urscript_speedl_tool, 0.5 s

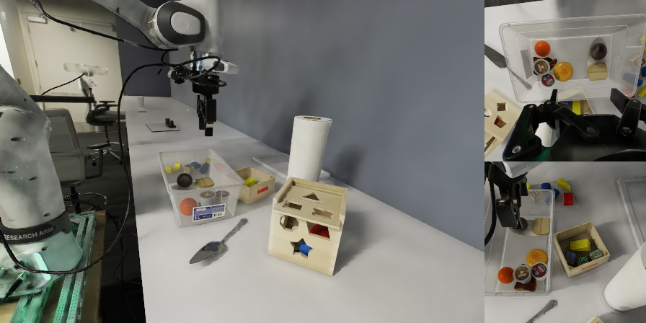R -102 159 696, -1 100 0, -34 0 94, 87. Camera 374, 2 33 94, 100 -5 0

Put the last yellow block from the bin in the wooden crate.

halt
